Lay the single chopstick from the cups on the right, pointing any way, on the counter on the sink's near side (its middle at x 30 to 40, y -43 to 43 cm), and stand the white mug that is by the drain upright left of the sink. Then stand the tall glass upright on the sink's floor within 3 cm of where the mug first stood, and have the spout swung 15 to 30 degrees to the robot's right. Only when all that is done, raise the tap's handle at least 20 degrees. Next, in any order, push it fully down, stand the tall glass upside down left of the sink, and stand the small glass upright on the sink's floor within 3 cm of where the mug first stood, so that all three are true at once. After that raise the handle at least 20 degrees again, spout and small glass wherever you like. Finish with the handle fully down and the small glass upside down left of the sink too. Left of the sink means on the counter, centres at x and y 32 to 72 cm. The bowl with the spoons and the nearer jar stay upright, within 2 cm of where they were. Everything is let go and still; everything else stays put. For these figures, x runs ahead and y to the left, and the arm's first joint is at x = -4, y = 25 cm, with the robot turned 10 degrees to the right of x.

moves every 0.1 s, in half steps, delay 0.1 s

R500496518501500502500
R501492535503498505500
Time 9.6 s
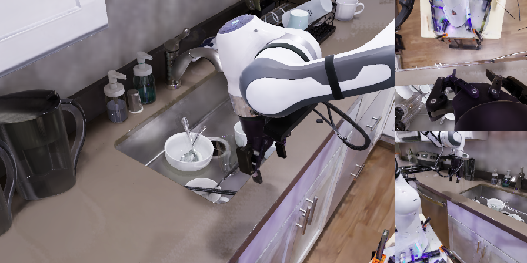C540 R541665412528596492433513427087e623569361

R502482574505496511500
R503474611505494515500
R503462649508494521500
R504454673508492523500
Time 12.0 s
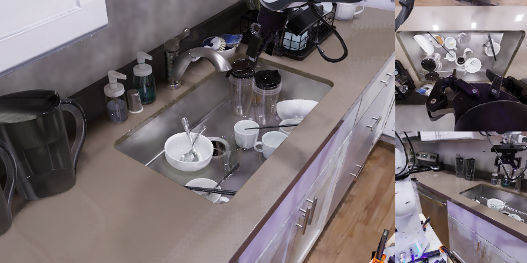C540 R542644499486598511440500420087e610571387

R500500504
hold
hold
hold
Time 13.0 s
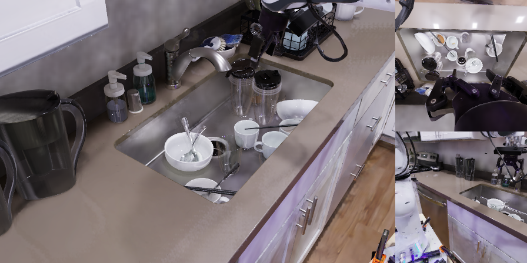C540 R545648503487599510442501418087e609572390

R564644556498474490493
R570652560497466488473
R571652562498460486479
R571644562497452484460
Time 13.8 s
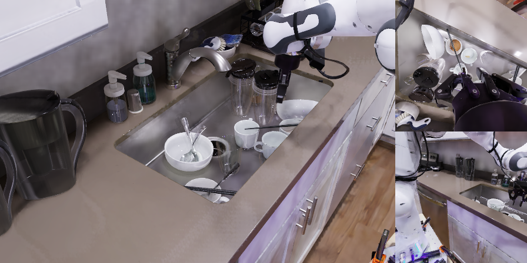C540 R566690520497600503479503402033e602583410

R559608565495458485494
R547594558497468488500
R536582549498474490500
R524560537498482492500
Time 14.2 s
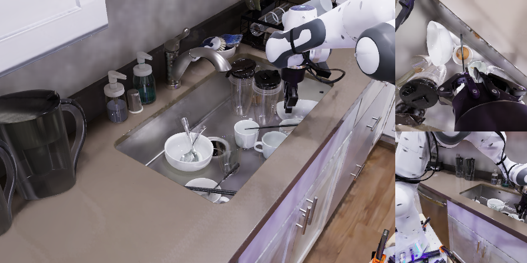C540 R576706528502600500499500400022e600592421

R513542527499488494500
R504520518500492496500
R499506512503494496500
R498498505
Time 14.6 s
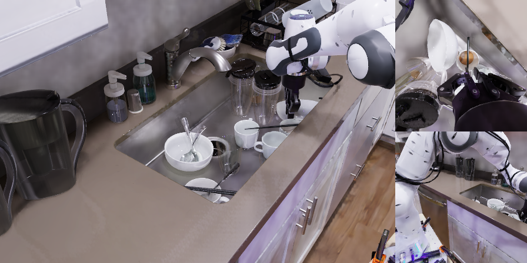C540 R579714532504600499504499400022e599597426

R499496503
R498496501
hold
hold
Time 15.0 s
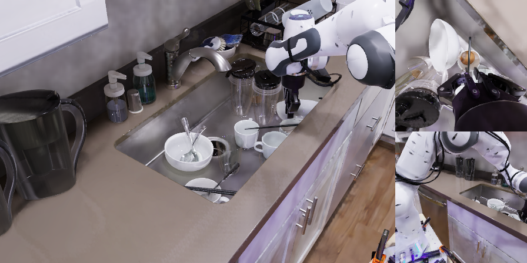C540 R578714533505600500506500400022e599597427

hold
hold
R501498497
R501498497
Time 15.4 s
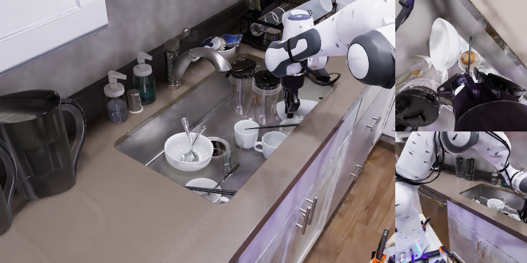C540 R578714533505600500507500400022e600597427

R501496497
R500498496
R500516496
R502536495
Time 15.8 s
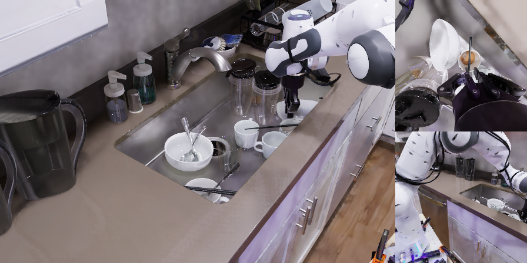C540 R578713533505600500506500400022e600598427

R505564496
R507588497
R508588498
R506576499
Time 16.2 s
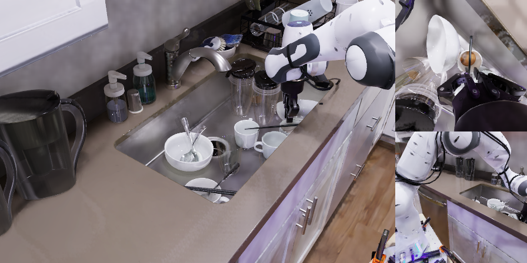C540 R579720533505600501506500400022e599599428

R503550501
R500526500
R498512501498502501478
R499506503498502501478
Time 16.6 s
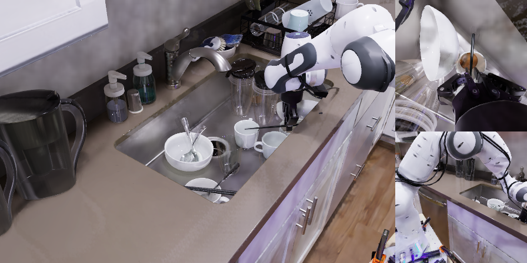C540 R579727532506600500506500400020e599603431

R501506502498502501481
R501506502498500501492
R499506503498500501493
R498506501498500501493
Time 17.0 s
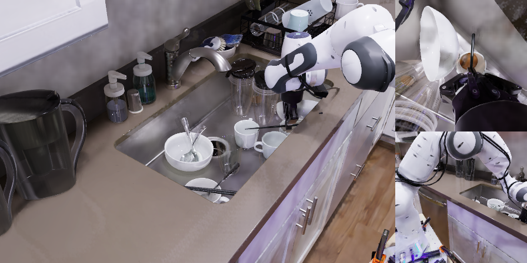C540 R579727533506600500505500400007e599603431

R498506501498500501493
R498506501
R499506498
R499506498
R498506496
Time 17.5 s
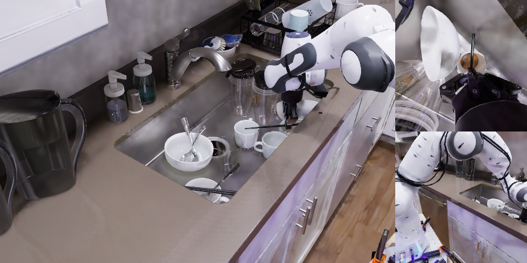C540 R579727533506600500505500400007e599603431

R496482497
R492460497
R486418498
R480378500
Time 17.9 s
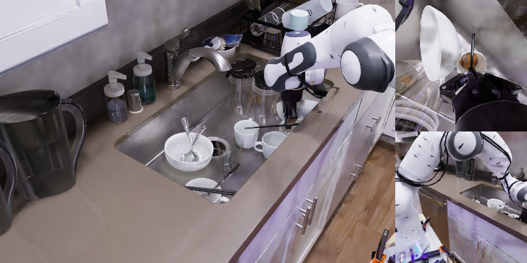C540 R579725533505600499505499400007e599602430

R483340492503486501493
R487318482503474501493
R514328454503452501493
R540346430501434502493
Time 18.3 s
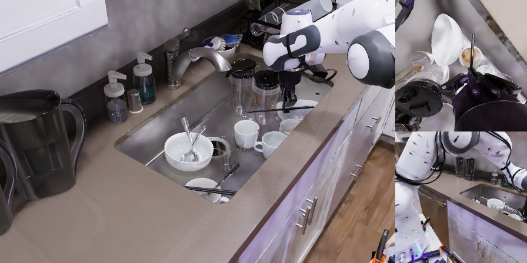C540 R575704534503600500514499401007e601595425

R571384402500424500493
R592416382500418500493
R599448372500420500493
R598470370500424500493
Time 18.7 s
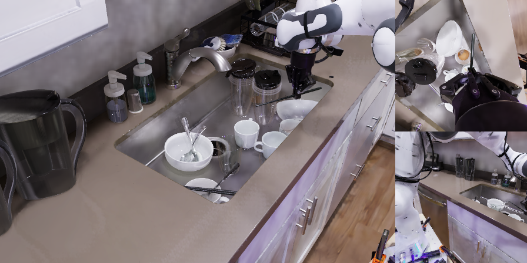C540 R584690524501600499550499413007e608585415

R583490384503432501493
R570502399504440500493
R552510418507454501493
R540514435507464501493
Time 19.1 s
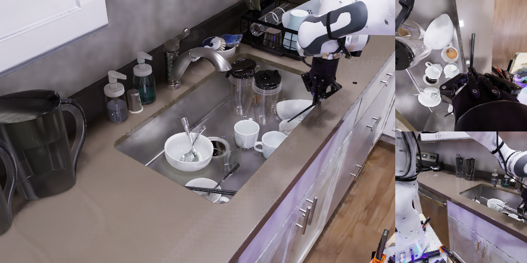C540 R595691511500600497573498432007e613578406

R526516452506476499493
R517516466506484499493
R509512476506490499493
R507508481506492499493
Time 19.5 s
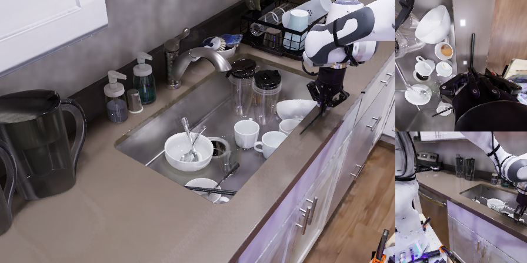C540 R598695507500600497578498438007e614577403

R507506486506494499493
R508506489506494499493
R507504492506494499493
R507502490506494499493
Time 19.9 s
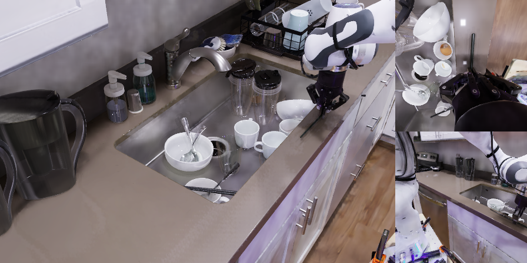C540 R598696507500600497579498438007e614577403

R507502490506494499493
R507502490506496499493
R508502489506496499493
R508502489506496499493
R507502488506496499493
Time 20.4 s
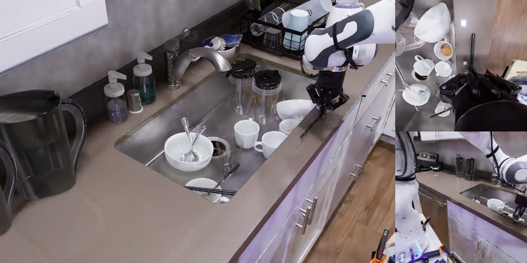C540 R598696507500600498579499439007e614576403

R507502488
R507502488
R507502490
R506502493
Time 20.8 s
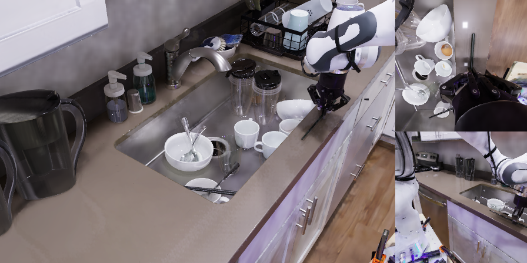C540 R598696506499600501580501440007e614576401

R503502496
hold
hold
hold
R501502502497500499519
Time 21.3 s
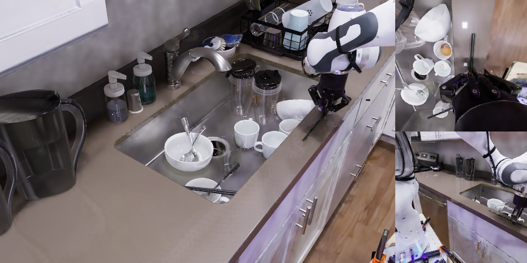C540 R598696505500600501580500440007e615575400

R501502502497500499519
R501502502497500499518
R501502502498500501508
hold
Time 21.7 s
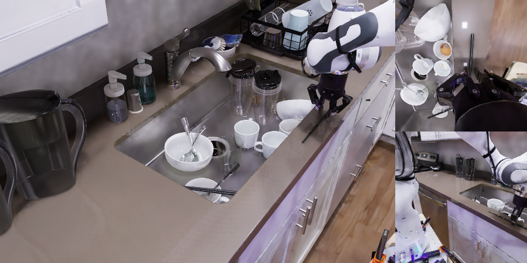C540 R599696505500600500580500440026e615575400

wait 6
R499482503
R499464503
R490444507500508500500
R480424514501514502500
R451424527505534502500
